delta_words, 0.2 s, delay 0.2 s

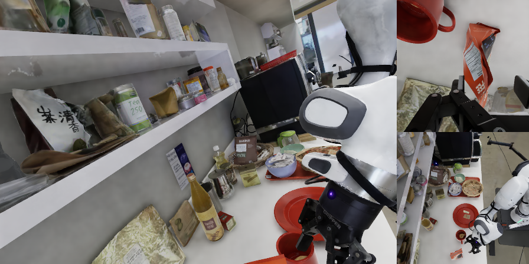R 83 377 296, -62 79 5, 0 7 -100, 64. Camera 548, -8 21 97, 93 36 0

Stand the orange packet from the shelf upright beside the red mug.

R left 1 down 1 near 2 tipaway 0 close 1
